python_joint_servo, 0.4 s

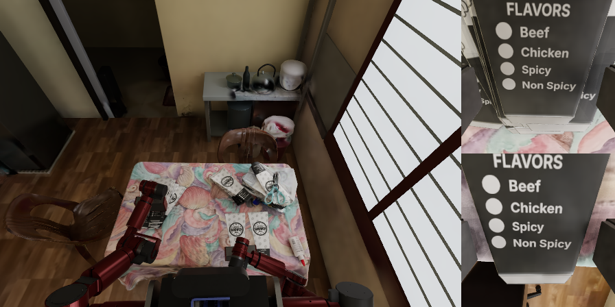R joints 127 -109 26 75 25 -106 -112, 286 -105 13, 3 0 -100, 5 -100 0, 73. L joints -135 -106 98 -50 6 99 -17, 523 357 54, -3 3 -100, 2 -100 -3, 73. Camera -53 -28 1258, 64 -3 -76, -2 -100 2
right.servo_j([2.210, -1.908, 0.451, 1.314, 0.431, -1.855, -1.952])
right.gripper.move(0.073)
left.servo_j([-2.353, -1.841, 1.708, -0.881, 0.112, 1.728, -0.290])
left.gripper.move(0.073)

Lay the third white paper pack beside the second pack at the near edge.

right.servo_j([2.252, -1.841, 0.566, 1.522, 0.471, -2.053, -1.980])
right.gripper.move(0.078)
left.gripper.move(0.072)
